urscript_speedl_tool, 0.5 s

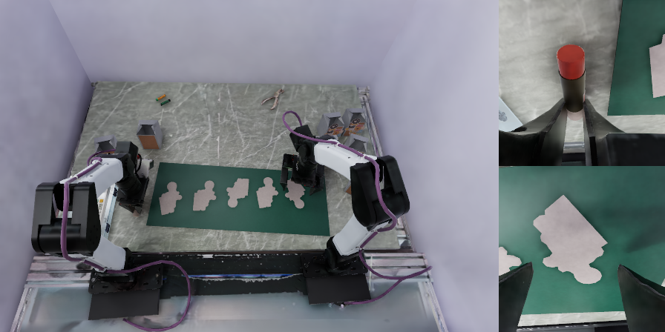R 222 918 431, 2 99 12, 99 0 -15, 86. L -304 930 350, 0 100 5, 100 0 -9, 17. Camera 952, 5 87 49, 100 -6 0

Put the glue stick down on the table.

speedl(in_tool([0.001, 0.001, 0.001, -0.01, 0.00, 0.00]), a=5) # right
rq_move(5) # right
speedl(in_tool([0.001, 0.000, 0.001, 0.00, 0.01, 0.01]), a=5) # left
rq_move(255) # left
